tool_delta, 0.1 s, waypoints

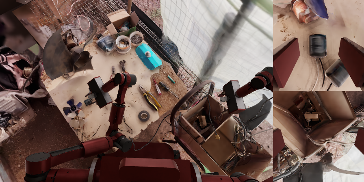R 510 1008 359, -11 99 1, -2 -1 100, 92. L -255 1035 391, -65 76 -9, -46 -29 84, 50. Camera 1106, 2 92 40, 100 -2 0

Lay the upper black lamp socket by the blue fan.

R500500500500500500500 L508503480497499500501
